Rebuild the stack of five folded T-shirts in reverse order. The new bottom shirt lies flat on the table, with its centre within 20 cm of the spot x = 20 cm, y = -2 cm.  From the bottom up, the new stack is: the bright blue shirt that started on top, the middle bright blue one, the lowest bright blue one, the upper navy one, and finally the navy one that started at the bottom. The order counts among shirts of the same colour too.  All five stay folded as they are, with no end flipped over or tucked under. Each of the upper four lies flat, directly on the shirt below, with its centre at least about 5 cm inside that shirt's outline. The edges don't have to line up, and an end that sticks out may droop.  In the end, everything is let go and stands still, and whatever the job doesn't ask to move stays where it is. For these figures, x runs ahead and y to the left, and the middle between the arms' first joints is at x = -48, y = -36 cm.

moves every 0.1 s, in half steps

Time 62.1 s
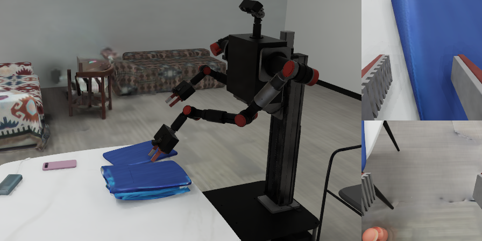C520 R483681809424560474468500595070e599665852 L465718699440579488465487593037e573655673

L500504500500500500473e492496489
L500500500500500500468e492496487
L498502498498500500479
L500500500498500500490
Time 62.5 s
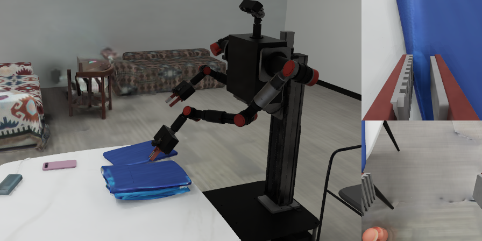C520 R483681809424560474468500595070e599665852 L465718698440579488465487593011e572655672

L500500500500500500490
L500500500500500500490
hold
hold
L501484496
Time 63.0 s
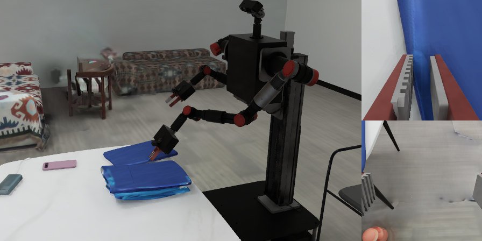C520 R483681809424560474468500595070e599665852 L465718698440579488465488593011e572655672

L499466492
L503440470494502499490
L506420450487506496490
L508416428481508495491
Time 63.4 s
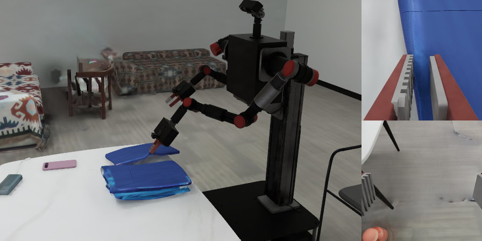C520 R483681809424560474468500595070e599665852 L466706693440579485467493594010e572656669

L508418414479508494491
L509418410477506492491
L508414412475506492491
L507408418475506492491
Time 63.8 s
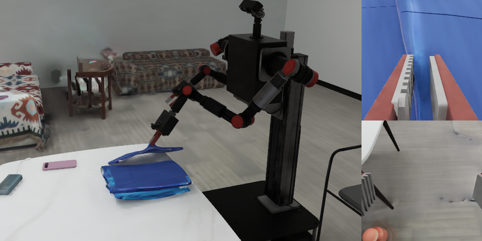C520 R483681809424560474468500595070e599665852 L468688675443579475474511596010e568653661

L507404422475506492491
L508408416473508492491
L509416408469508489491
L509452394479504493491
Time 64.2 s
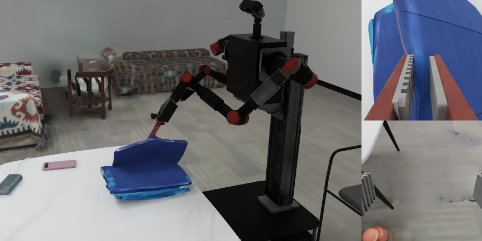C520 R483681809424560474468500595070e599665852 L470670657448577463482533593010e561646653

L509482382488502496491
L514508377498500500491
L514516379e535528433
L511548392515500505491e550540441
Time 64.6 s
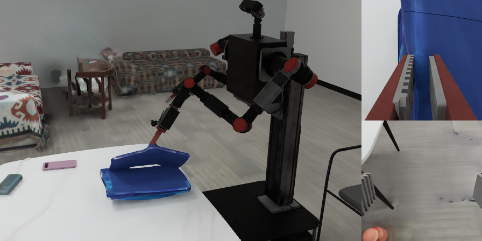C520 R483681809424560474468500595070e599665852 L472671629447576462482534592010e567650636

L509574408529500507491
L510596425529498507492
L509604435527498508492
L509604447527500506492
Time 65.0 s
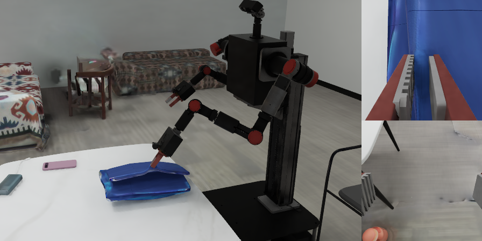C520 R483681809424560474468500595070e599665852 L473690614442579479481512597009e580659627

L510598451525500506492
L505570466517500505492
L504548478512498502492
L502524490506500501520
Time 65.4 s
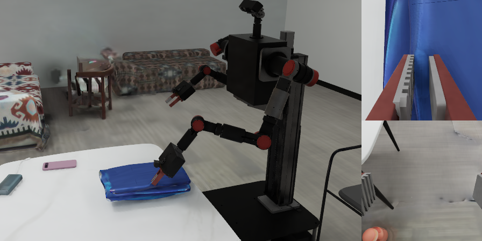C520 R483681809424560474468500595070e599665852 L474703608440579488480500598012e586662623

L500510498502500500520
L500502500500500500514
hold
hold
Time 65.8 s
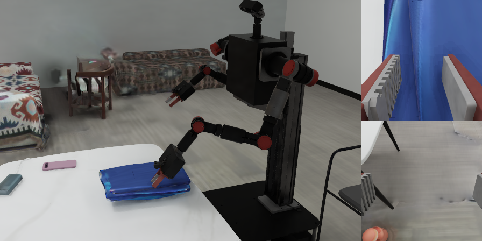C520 R483681809424560474468500595070e599665852 L474704608440579488481500598028e587662623

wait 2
L502488500500500500505
L504476501500500500505
L513452494500500500516
L524432490500500500514
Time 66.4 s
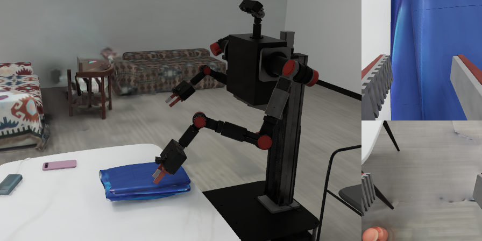C520 R483681809424560474468500595070e599665852 L476699608440579488481500598041e587662622

L548426481500500500519
L569430473500500500513
L574450469500500500513
L572466471500500500508
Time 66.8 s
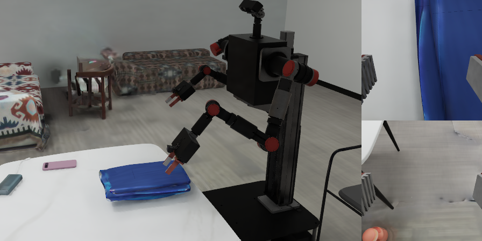C520 R483681809424560474468500595070e599665852 L489683602439579489481499598065e593662616

L552482480500500500506
L533492485
L517498493
L506500499
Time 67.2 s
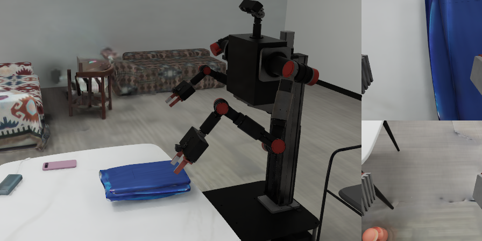C520 R483681809424560474468500595070e599665852 L496681600439579489481499598069e598663613

hold
hold
hold
hold
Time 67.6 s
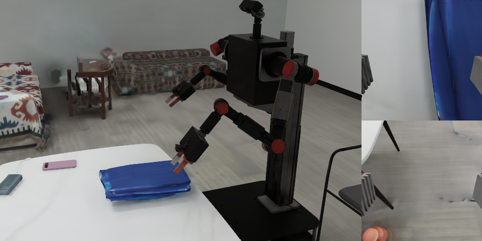C520 R483681809424560474468500595070e599665852 L496681600439579489481499598069e598663613

hold
hold
hold
hold
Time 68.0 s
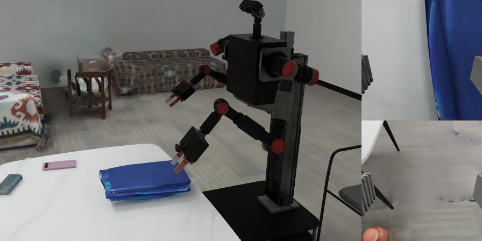C520 R483681809424560474468500595070e599665852 L496681600439579489481499598069e598663613

hold
hold
hold
hold
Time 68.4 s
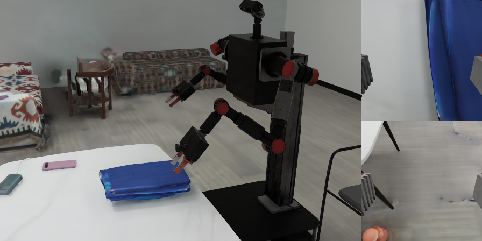C520 R483681809424560474468500595070e599665852 L496681600439579489481499598069e598663613

done
